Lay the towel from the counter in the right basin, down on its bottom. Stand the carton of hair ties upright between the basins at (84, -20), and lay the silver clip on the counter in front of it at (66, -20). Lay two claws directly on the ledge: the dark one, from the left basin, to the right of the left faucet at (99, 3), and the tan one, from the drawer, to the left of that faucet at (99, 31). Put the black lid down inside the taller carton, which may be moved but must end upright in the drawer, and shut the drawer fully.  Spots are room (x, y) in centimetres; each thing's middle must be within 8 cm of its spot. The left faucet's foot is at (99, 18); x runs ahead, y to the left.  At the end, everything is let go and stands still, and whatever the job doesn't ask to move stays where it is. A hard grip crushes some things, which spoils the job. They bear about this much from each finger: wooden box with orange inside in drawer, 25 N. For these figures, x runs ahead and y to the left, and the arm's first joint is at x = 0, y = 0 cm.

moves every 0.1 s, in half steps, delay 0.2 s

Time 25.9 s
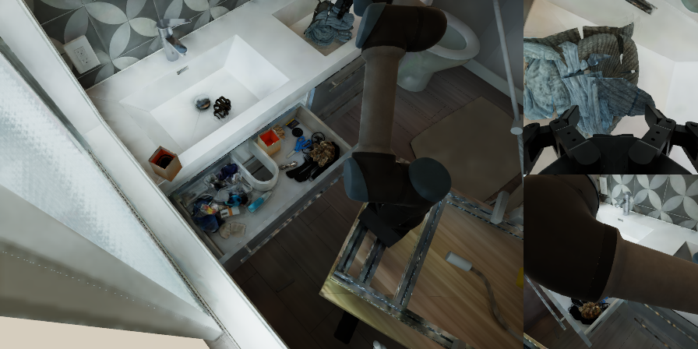C563 R593747585492592539548469582085

R507378430
R503380420
R499380410
R498372398
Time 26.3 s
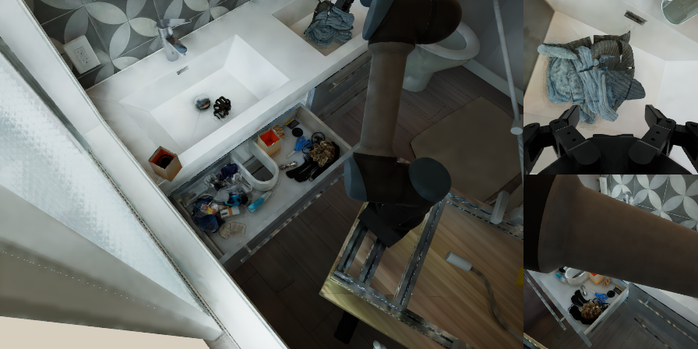C563 R594731577492592539548469582085

R496364388
R498376398
R497392408
R498422436
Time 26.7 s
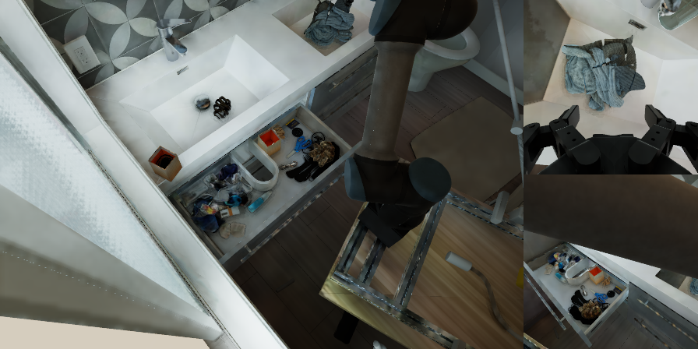C563 R593715564492592539548469582085

R500448458
R501468476
R502480488
R502486494
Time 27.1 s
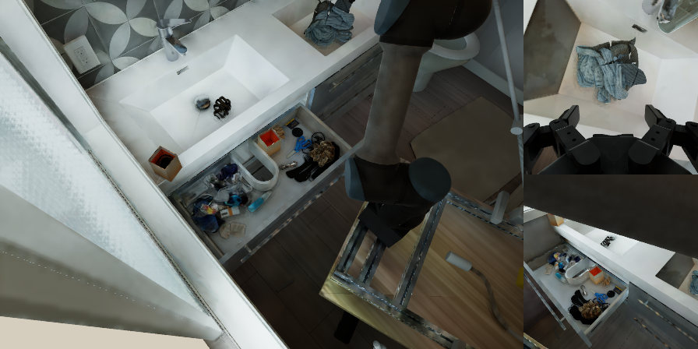C563 R593707556492592539548469582085

R502488496
R502490498
R502494498
hold
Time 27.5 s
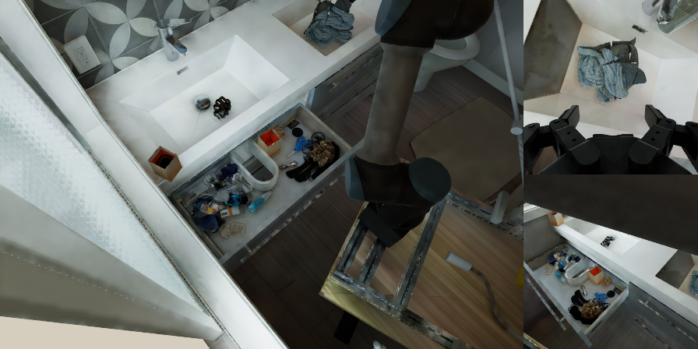C563 R593706556492592539548469582085

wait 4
R496502502
R486502499500502502500
R470504497498504504500
R448506492496506506500
R426508487494510508500
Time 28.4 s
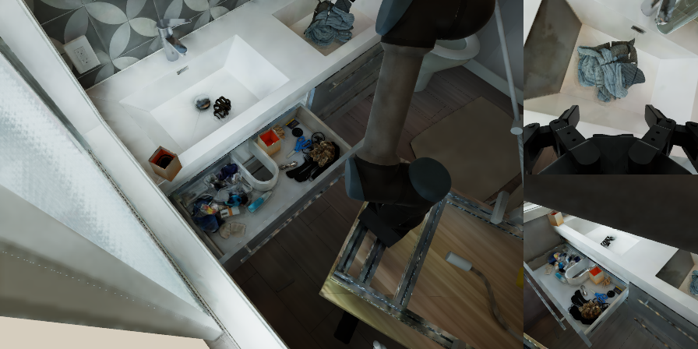C563 R593705555492591540549469582085

R403510480492514510500
R381512473490516512500
R359514467489520514500
R341516458487522516500
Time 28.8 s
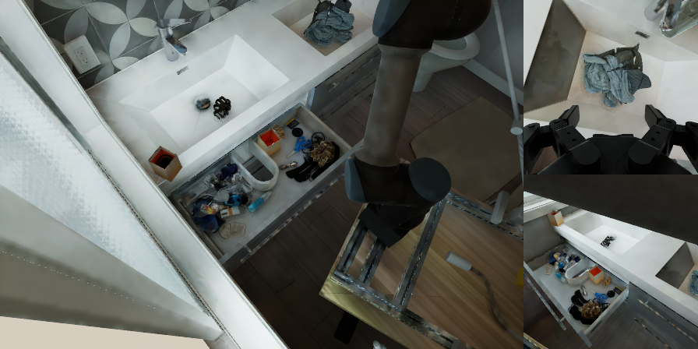C563 R584706554491592538553472580085

R324518447485526517500
R310520437483528517500
R297522426481532517500
R285522414479534517500
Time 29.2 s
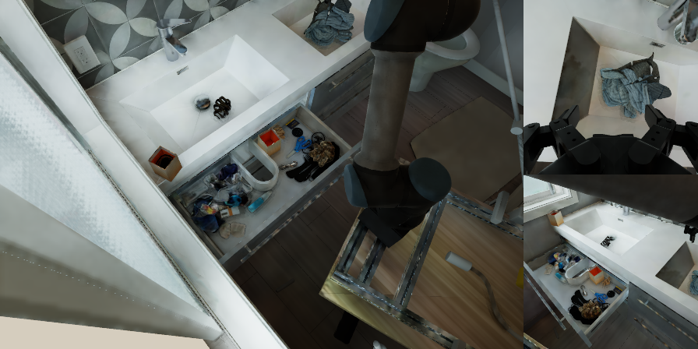C563 R568707549488593535561479576085

R276524399477536517500
R270524385475538517500
R321520409481530513500
R320520397480532511500
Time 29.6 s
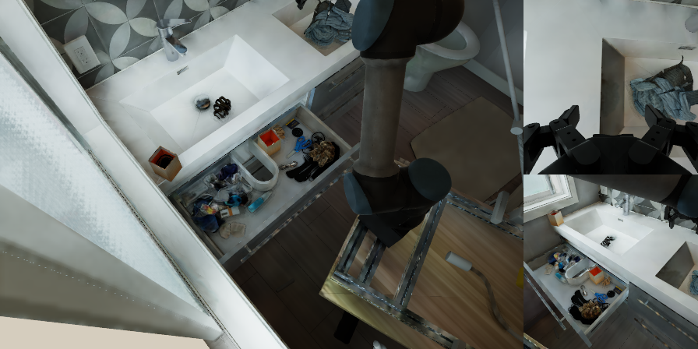C563 R539708538485595529574491567085

R316522385480534509500
R297522364478538509500
R284524342476542509500
R331520372482532507500
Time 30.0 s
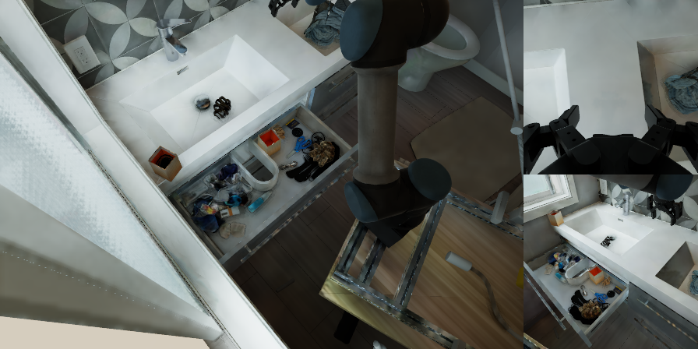C563 R520710527484596524581499558085

R329522357480534505500
R328522343480536505500
R317522321478540503500
R355520352482532501500
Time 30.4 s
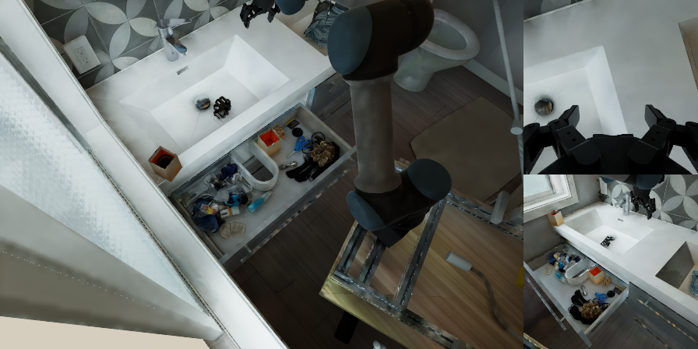C563 R495712508483597518590507543085

R352520338482534501500
R355520324482538499500
R345520300480542499500
R378518337484534497500
